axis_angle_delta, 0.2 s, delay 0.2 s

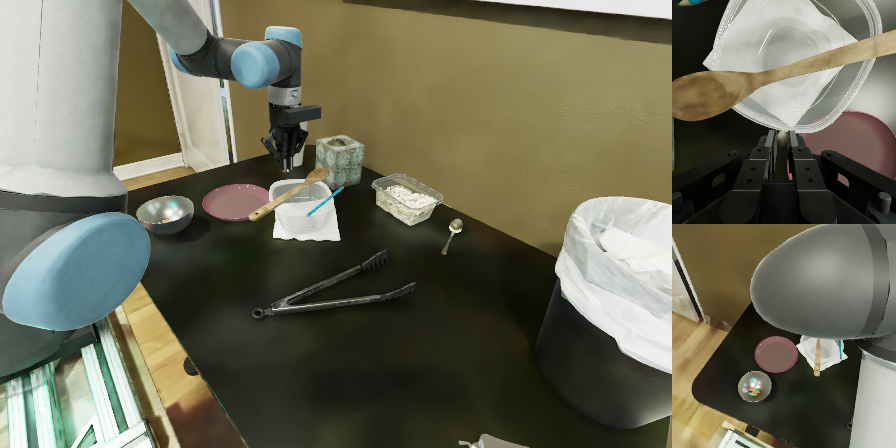R 546 196 139, 0 0 -100, -100 -5 0, 10. Camera 117 -469 501, 56 60 -57, 76 -65 7

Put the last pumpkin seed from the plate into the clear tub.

position: 10.4 -7.4 0.6; rotation: 0.63 -0.77 -0.07 0.3; gripper: 0.0
